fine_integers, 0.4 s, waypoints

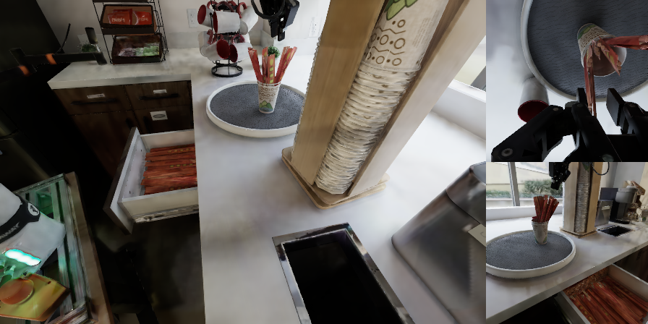R 761 -57 303, 32 10 -94, 11 98 14, 24. Camera 282 -508 416, 46 57 -68, 79 -62 1
76099,-5684,30254,1823,28116,1694,2363

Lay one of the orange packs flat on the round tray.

77985,-5795,30664,1573,27884,2053,2378
